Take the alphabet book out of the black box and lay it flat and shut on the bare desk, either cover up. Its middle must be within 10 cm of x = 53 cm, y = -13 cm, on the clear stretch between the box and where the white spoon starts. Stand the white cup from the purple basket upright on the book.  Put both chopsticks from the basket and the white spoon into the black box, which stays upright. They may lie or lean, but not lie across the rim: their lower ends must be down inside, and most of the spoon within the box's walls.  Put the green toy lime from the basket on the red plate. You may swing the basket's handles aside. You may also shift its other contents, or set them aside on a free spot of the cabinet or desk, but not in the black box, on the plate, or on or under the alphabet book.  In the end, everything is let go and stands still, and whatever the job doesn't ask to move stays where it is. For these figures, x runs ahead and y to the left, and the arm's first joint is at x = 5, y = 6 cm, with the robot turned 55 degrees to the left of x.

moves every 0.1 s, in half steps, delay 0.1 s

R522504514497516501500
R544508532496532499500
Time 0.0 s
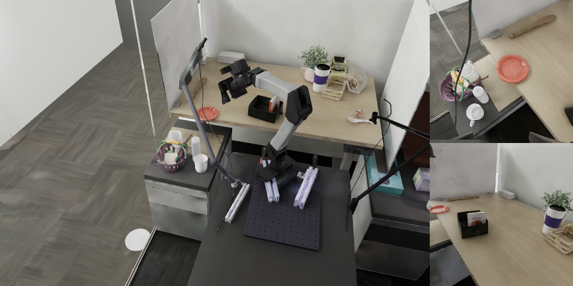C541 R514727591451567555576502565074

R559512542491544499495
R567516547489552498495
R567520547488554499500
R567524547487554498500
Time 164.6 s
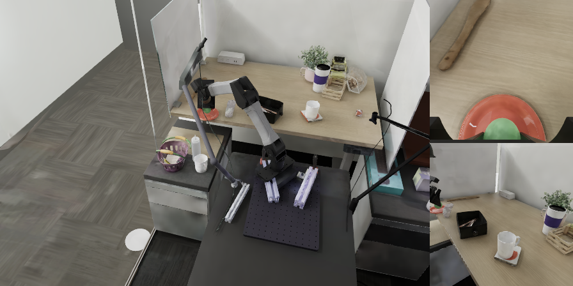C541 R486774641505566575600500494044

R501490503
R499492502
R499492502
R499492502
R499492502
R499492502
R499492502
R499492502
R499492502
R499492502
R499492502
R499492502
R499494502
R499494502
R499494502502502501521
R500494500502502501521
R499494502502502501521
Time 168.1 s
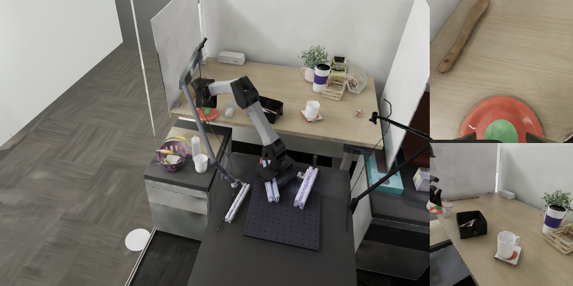C541 R486773641506566575600500493066

R497460455
R494456441
R509470422
R521494418
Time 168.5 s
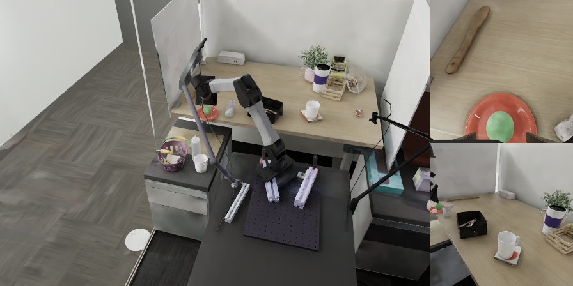C541 R486762635504564577600503492066

R528512425494498494500
R520524451494498494500
R516522458496498495500
R515520459
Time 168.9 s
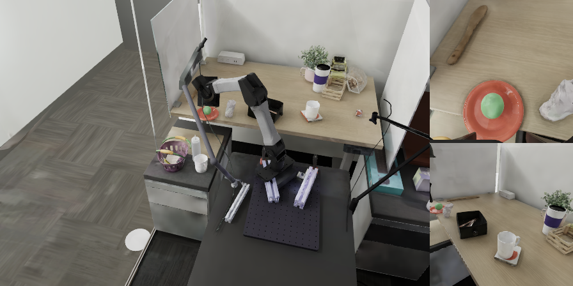C541 R490761626505565576600502492066

R513518456
R508514462
R508516467
R508520469
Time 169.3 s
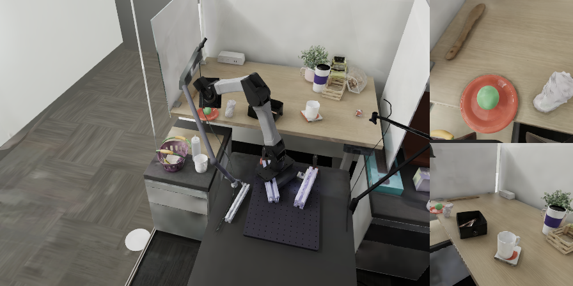C541 R492759622505565576600502493066

R507522471
R507522471
R507520471
R505520474
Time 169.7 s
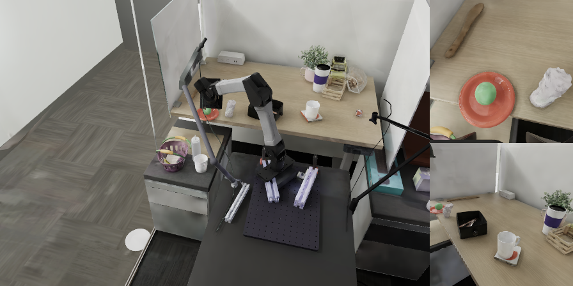C541 R494759619505565576600502493066

R503522481
R501524484
R503528485496498495500
R503526485496498495500
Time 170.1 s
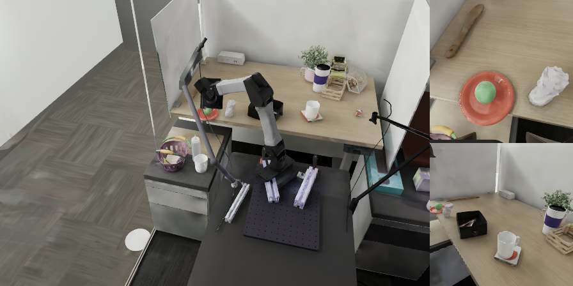C541 R494758619504564576600502492066

R503528485496498495500
R501522488
R499514494
R498510499
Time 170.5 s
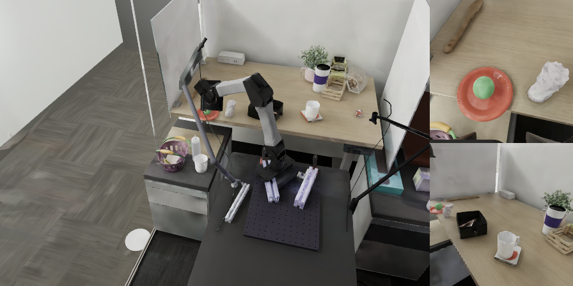C541 R494760617505565576600501493066

R500508500
R501508498
R501508498
R501508498
R500506500
